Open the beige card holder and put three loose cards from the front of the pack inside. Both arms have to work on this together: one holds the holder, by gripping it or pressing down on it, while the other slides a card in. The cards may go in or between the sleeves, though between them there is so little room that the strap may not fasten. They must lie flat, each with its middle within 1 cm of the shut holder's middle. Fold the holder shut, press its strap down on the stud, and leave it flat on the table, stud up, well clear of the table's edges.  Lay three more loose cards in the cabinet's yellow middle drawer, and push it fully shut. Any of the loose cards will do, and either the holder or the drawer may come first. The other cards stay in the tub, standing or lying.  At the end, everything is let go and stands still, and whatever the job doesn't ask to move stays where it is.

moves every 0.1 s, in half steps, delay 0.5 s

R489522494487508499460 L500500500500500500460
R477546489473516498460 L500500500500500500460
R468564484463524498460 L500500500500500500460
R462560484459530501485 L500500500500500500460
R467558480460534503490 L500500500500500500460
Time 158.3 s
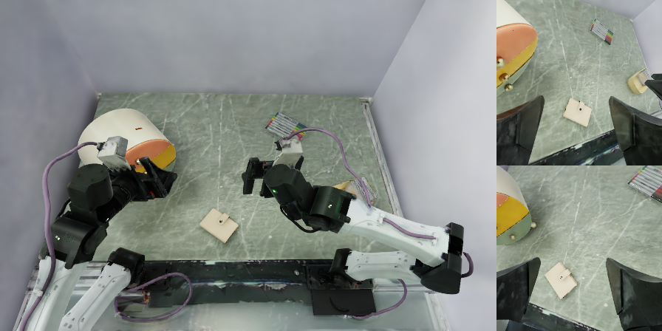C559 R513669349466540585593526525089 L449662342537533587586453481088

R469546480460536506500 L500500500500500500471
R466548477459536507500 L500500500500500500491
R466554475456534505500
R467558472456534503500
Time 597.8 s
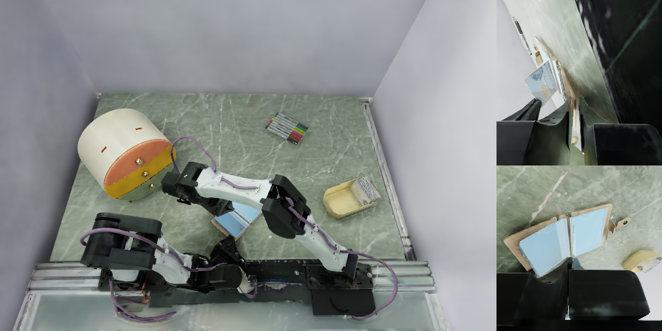C559 R493720344530590531558457569001 L496731322552554566465584459007

R508496509
R508496509
R508496509
R506496509
R504496509
R504496507
R504496507
R503496505
R503496505
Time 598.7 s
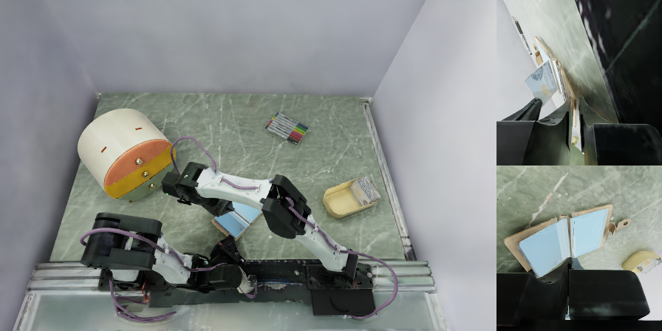C559 R493720344530590531558457569001 L496731322552554566465584459007

R501496504
hold
R496496499
R495496497
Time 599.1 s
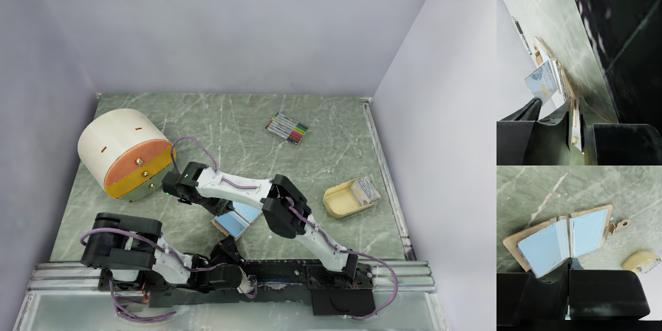C559 R493720345530590531558457570001 L496731322552554566465584459007

R495496497
R495496497
R495496497
R495496497
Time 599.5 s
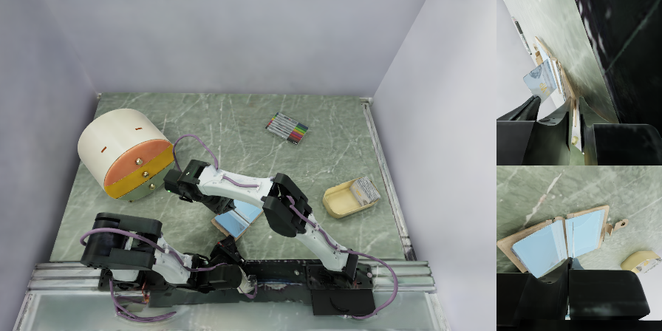C559 R494720346530590530558457569001 L496731322552554566465584459007

R496496499
R498496500
R500502502500500500507
R503506503500500500507
R509508502500500500507
R514510497
R519510492
R518500490
R511492494
R509490494501500506500
R511494494
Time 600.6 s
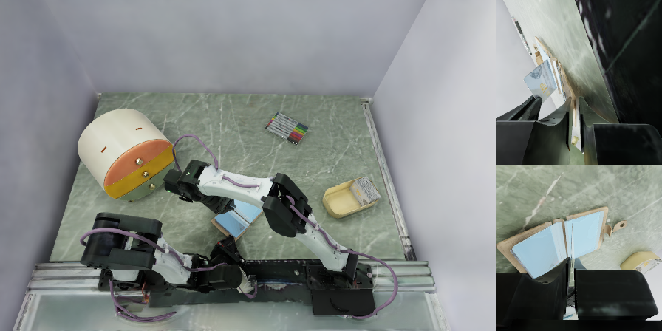C559 R494721346531590531558456569005 L496731322552554566465584459007

R513498493
R509498494
R503496495
R502496498
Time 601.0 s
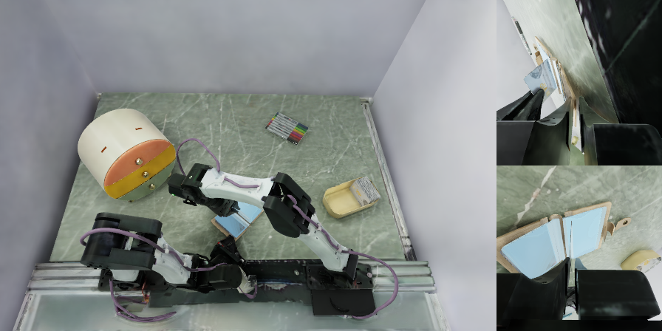C559 R497722345532590531557456569006 L496731322552554566465584459007

R503494495
R502494498
R502496498
hold
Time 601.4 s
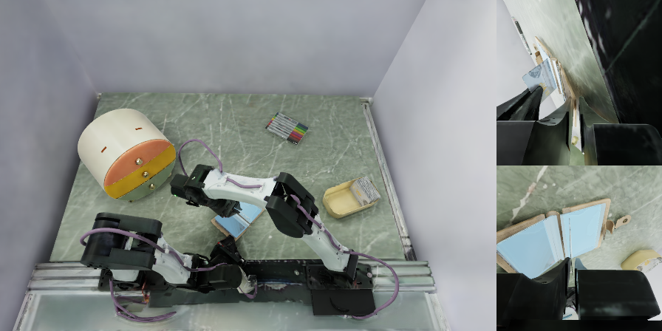C559 R499723344531590531558456569006 L496731322552554566465584459007

R502504498
R502504498
hold
hold
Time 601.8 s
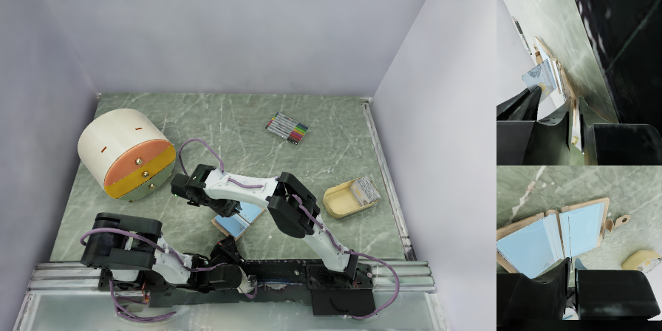C559 R499722344530590532558456569006 L496731322552554566465584459007

hold
R500502498498500500528
R500502498498500500528
R500502498498500500519
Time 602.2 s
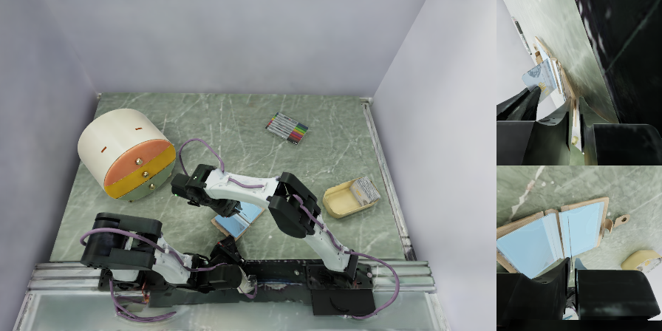C559 R499722344530590532558456569006 L496731322552554566465584459007

hold
hold
hold
hold
R497504495
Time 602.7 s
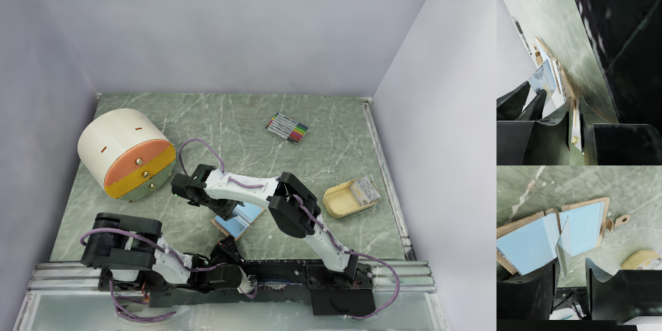C559 R499722344530590532558456569033 L496731322552554566465584459007

R494510491
R491514486
R488520484
R491518486
R488520484
R490524482
R490526482
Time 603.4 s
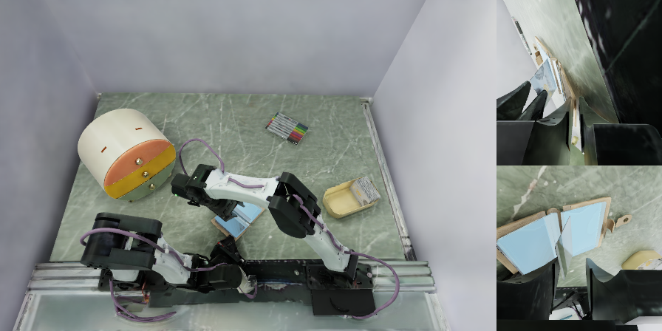C559 R499722344530590531558457569034 L496731322552554566465584459007

R490530482
R490534482
R490536484
R495534485
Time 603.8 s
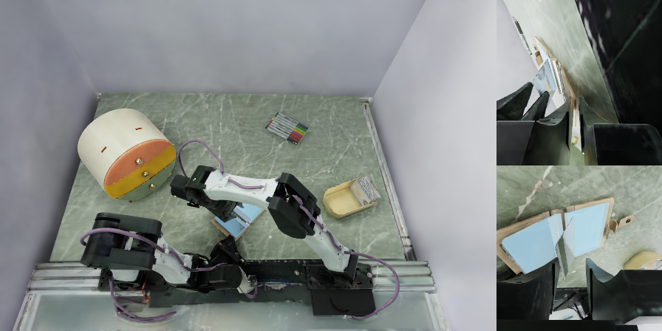C559 R498723343529591531558458569034 L496731322552554566465584459007

R497532488499502494500
R500530490499502494500
R498528490499502494500
R500528490499502494500
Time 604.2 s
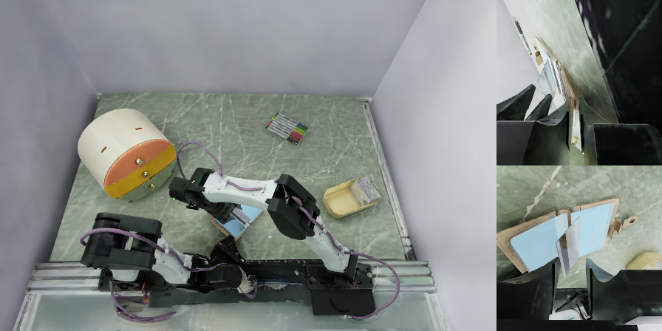C559 R496723342528591532559458569034 L496731322552554566465584459007

R500524490
R499514494
hold
hold
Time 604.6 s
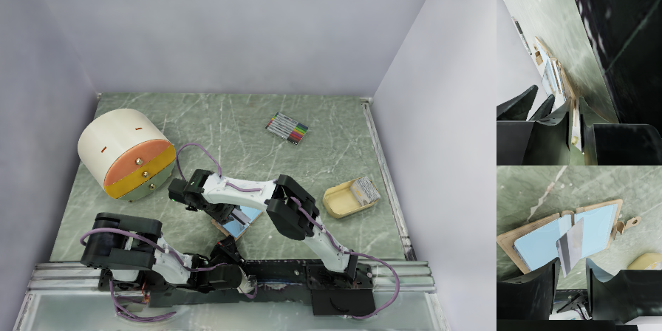C559 R496724341528591532559458569034 L496731322552554566465584459007

hold
hold
R498498500
R496498499
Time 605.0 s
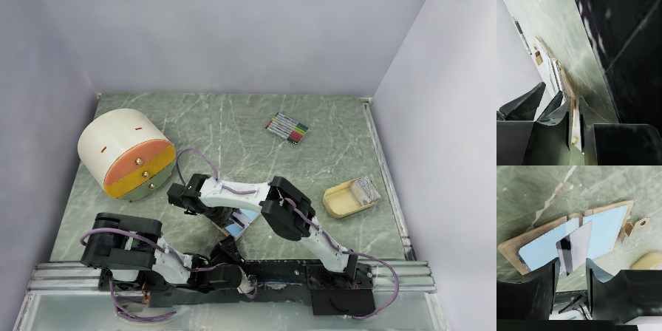C559 R496728340530590531558457569034 L496731322552554566465584459007

R496498499
R496496499
R496496499
R496496499
R496496499
R496496499
R496496499
R496496499
R498496498
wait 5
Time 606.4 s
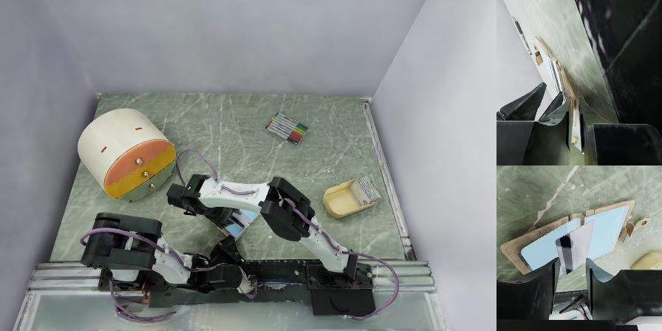C559 R496728340530590531558457569034 L496731322552554566465584459007

R503498505
R506498507
R508500510
R511502514
R511502514
R514504517
R516504519
R519506522
R518504519
R516502515
R511500512
R508500510
R508500510
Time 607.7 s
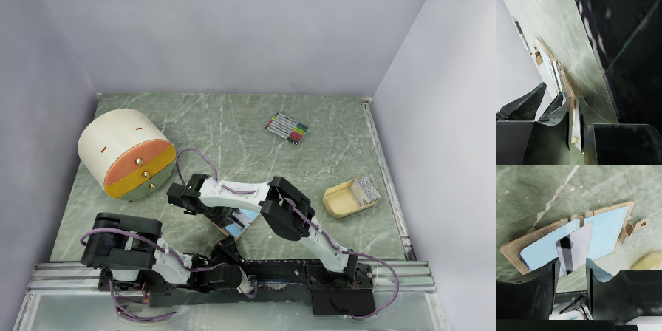C559 R496728340530590531559457569034 L496731322552554566465584459007

R508500510
R506500511
R502498508
R499496504
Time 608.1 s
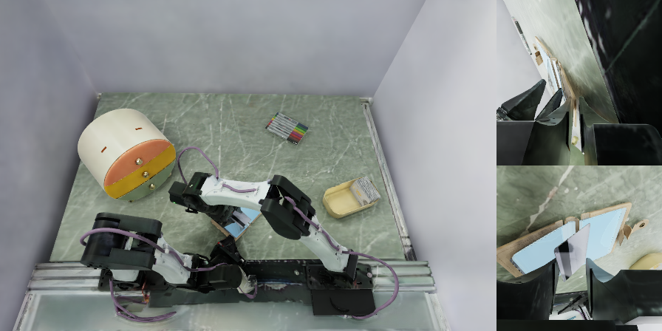C559 R497728341531590530558457569034 L496731322552554566465584459007

R497494503
R498494502
R498494500
R498494500
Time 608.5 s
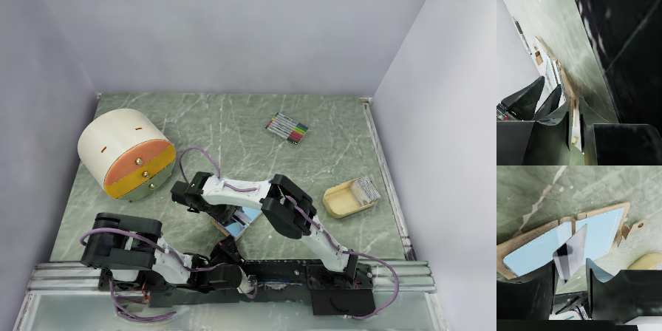C559 R499729342532590530557457570034 L496731322552554566465584459007

R498496500
hold
hold
hold
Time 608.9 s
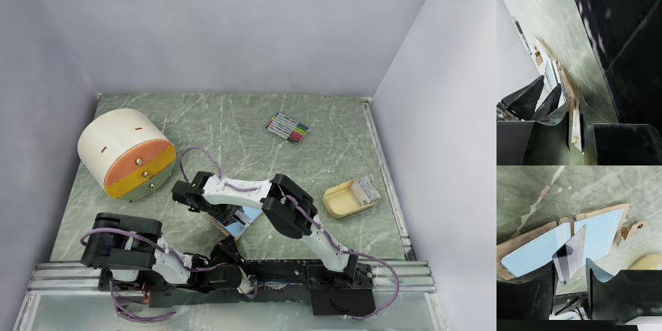C559 R499729342531590530558457570034 L496731322552554566465584459007

hold
hold
hold
R500490498502500500495
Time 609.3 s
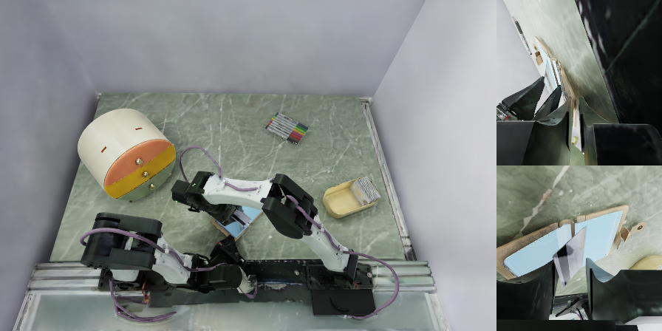C559 R498729342530590531558457569034 L496731322552554566465584459007

R497484495502500500495
R496478493500500500490
R496472491500500500490
R494468491500500500490
R492466490502500500495
R492474490
R494482489
R498488492
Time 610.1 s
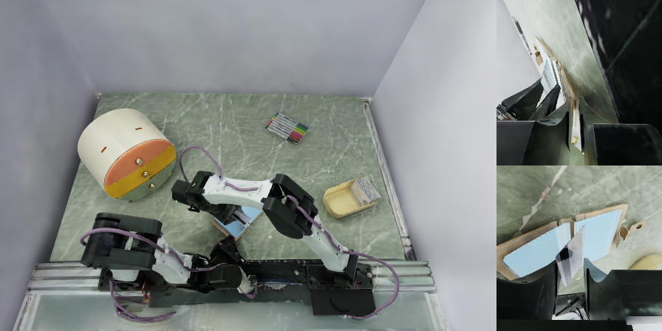C559 R498728342530590531558457569025 L496731322552554566465584459007

R499490494
R497492497
R497492497
R497496497
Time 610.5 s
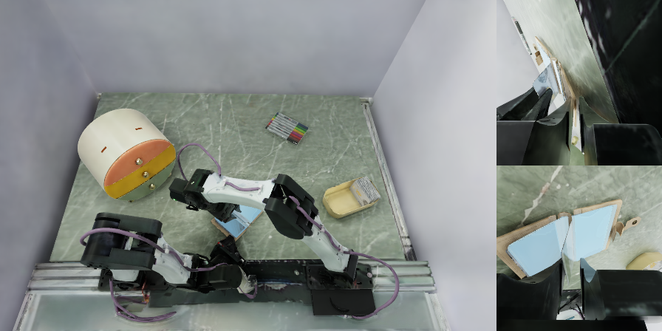C559 R497725342530590531558457569018 L496731322552554566465584459007

hold
hold
hold
hold
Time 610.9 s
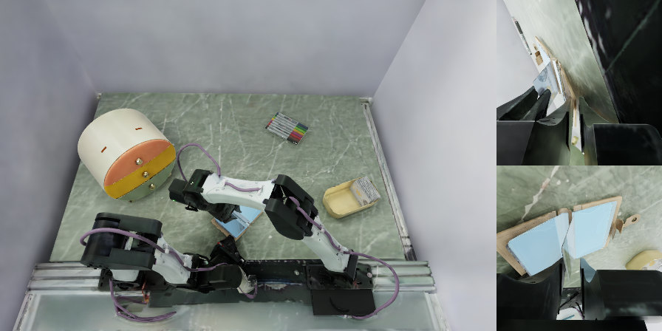C559 R497724341530590531558457569018 L496731322552554566465584459007

R498500502498500500492
R501500504498500500492
R501500504500500500489
R502502502498500500491
R502502502498500500493
R502504502
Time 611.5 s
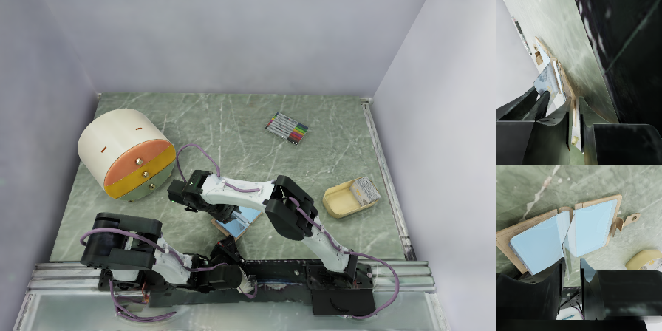C559 R497724341530590531558456569017 L496731322552554566465584459007

R500496498
R497488495
R494482493
R494476493
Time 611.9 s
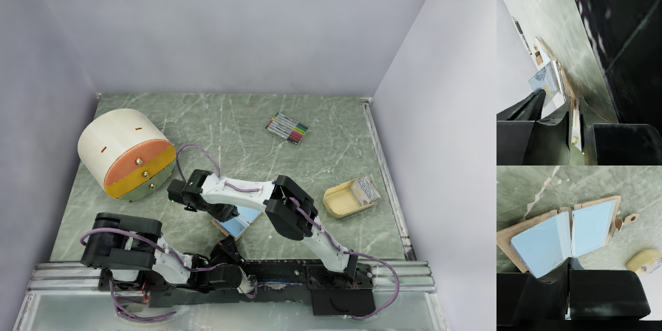C559 R497723341530590532558456569001 L496731322552554566465584459007

R501482496491500506500
R506488499486500509500
R511492502480500512500
R513498503479500515500
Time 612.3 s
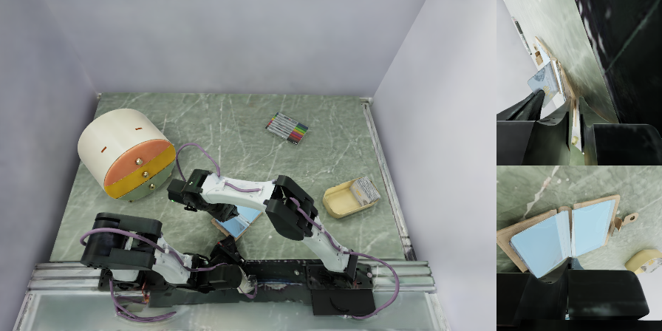C559 R497722341530590532558456569000 L496731322552554566465584459007

R516508507477498515500
R511516506475498516500
R505516505475496516500
R503516503475496518500
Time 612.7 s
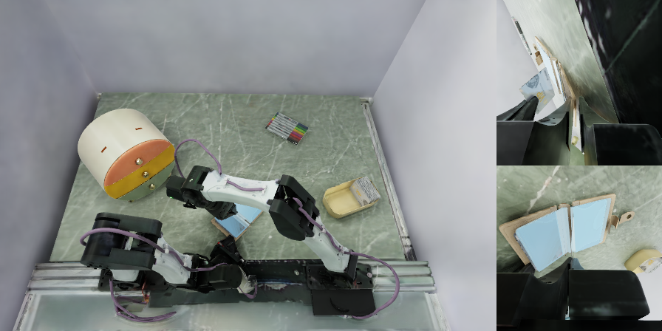C559 R495719341527591531560459569001 L496731322552554566465584459007

R502516500480496512500
R501516494484494510500
R496516491489494506500
R496518491491496504500
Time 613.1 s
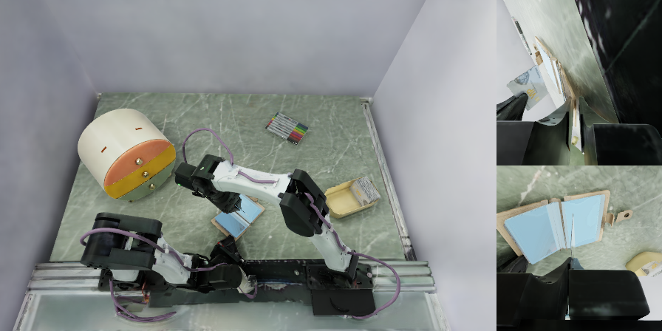C559 R498716343521595523563469571001 L496731322552554566465584459007

R498518492493498504500
R498516492493498504500
R499514494494498501500
R498508498
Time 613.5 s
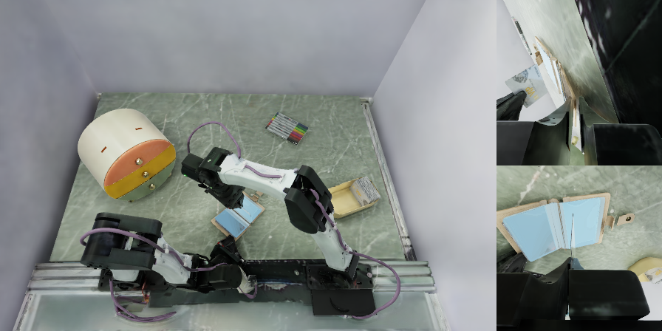C559 R499716345516597517564476573001 L496731322552554566465584459007

hold
hold
hold
hold
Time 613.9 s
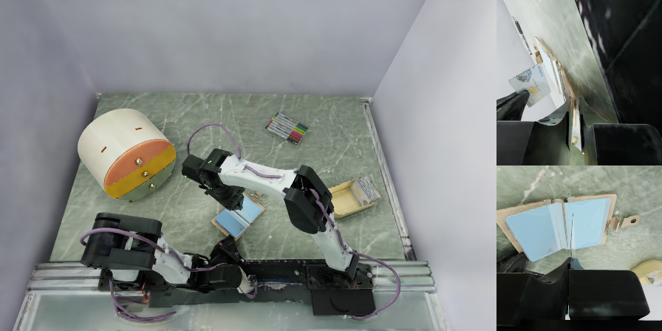C559 R499718343515598515563479574001 L496731322552554566465584459007

hold
hold
R504506499
R504510501
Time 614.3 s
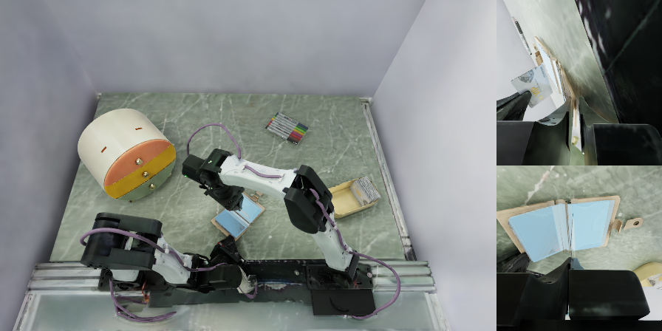C559 R498718343514598514563480575001 L496731322552554566465584459007

R506514501
R505514503
R503512503
R501506504
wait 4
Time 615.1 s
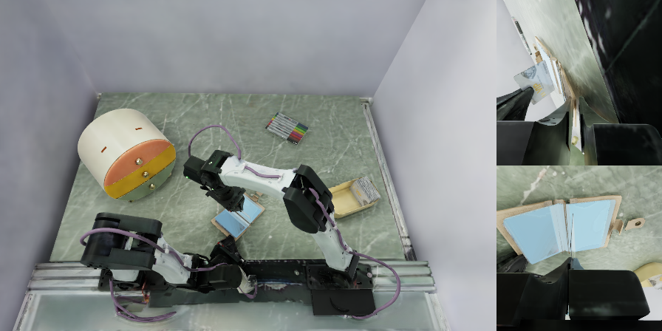C559 R500720343515598513563480575001 L496731322552554566465584459007

R498500502
R497500505
R497502503
R497502503
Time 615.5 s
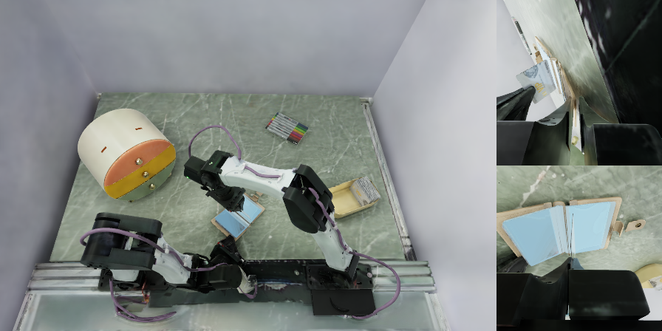C559 R499720344514598514563480575001 L496731322552554566465584459007

R497504503
R497506503
R498508502500500498500
R498508502
R500508500
R500508502
R501508504
R503508505
R504508509
R506508509
R504508507
R503508503
R500508502
R500508500
R500508500
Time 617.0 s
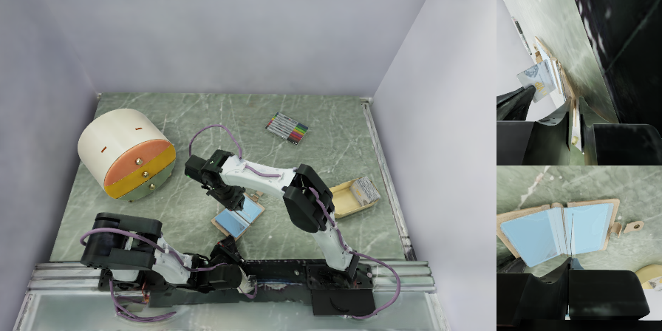C559 R500721344514598514563480575001 L496731322552554566465584459007

R500508500
R500508500
R500508500
R500508500
R500508500
R500506500
R500504500
R500504500
R500504500
R500504500
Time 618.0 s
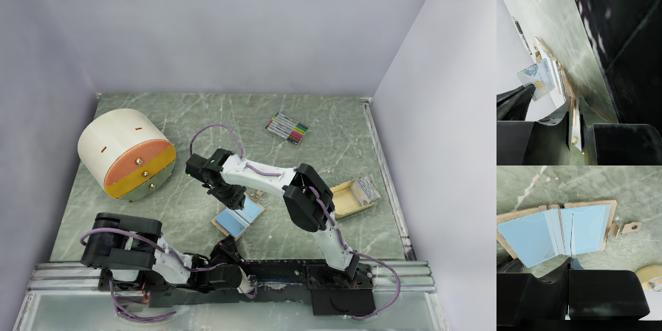C559 R500721345514598513563480575001 L496731322552554566465584459007

R500504500
R500504500
R500504500
R500504500
R500504500
hold
R498504498
R497504495
R494502491
R492502490
R494502489
R494502491
R494502491
R494502491
R494502491
R494502491
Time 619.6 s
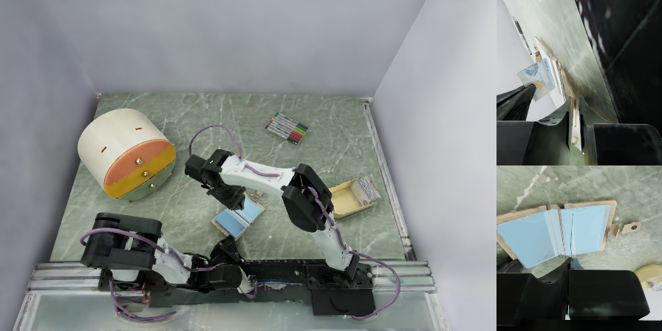C559 R500721345516598514563479575001 L496731322552554566465584459007

R494502491
R494502491
R494502491
R494502493
R495502495
R495502495
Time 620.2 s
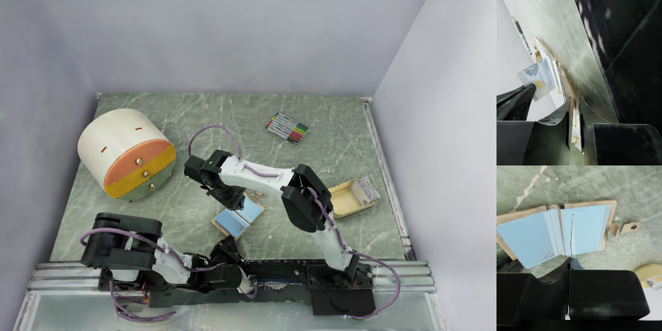C559 R500721345516598515563478575001 L496731322552554566465584459007

R497502495
R495502495
R497502495
R497500495
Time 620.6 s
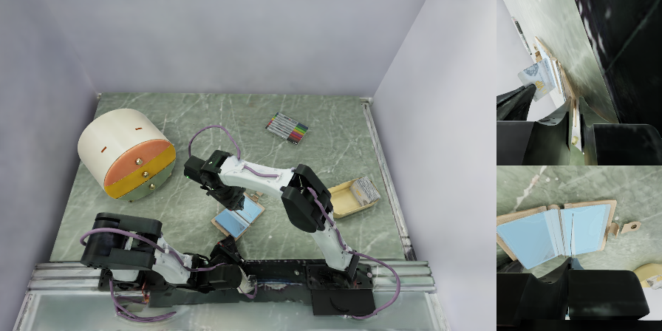C559 R500721345516597515563478575000 L496731322552554566465584459007

R497502495
R497500495
R497500497
R497502497
R497498495
R495496495
R494496493
R492494491
R494494493
R495494495
R501490504
R505482515506498501500
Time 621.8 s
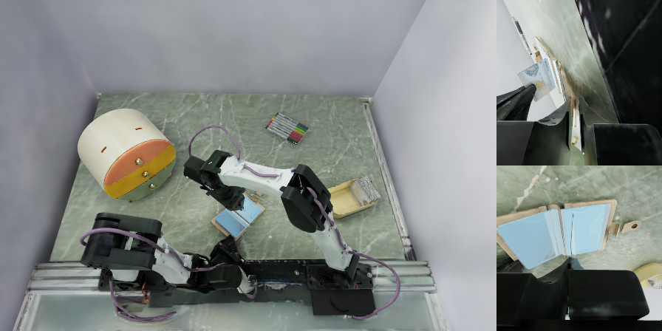C559 R500721345516597515563478574000 L496731322552554566465584459007

R506482517506498501500
R506482517506498501500
R506482517506498501500
R503482514506498501500
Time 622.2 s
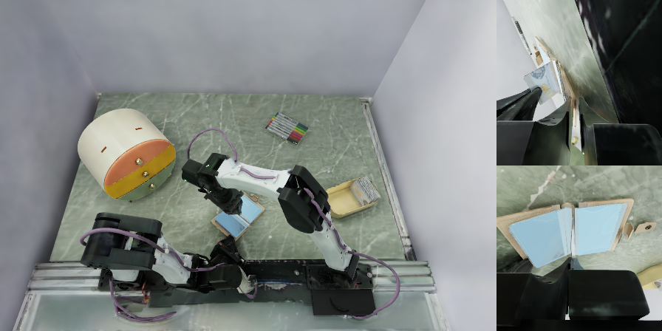C559 R498723341516598510564482575000 L496731322552554566465584459007

R503482512506498501500
R501484512506498501500
R501484512506498501500
R500486510
R504490507
R503492503
R504492501
R502492502
R502494500
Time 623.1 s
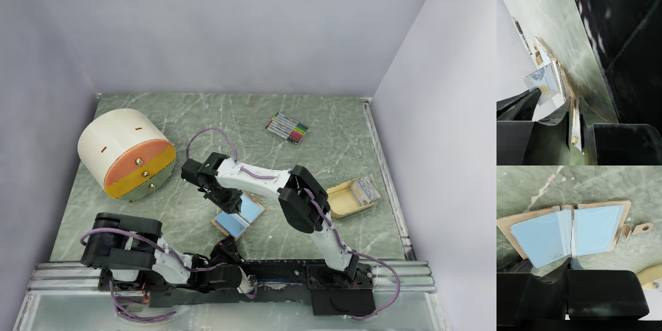C559 R498722342515598512563481575000 L496731322552554566465584459007

R502496500
hold
hold
hold
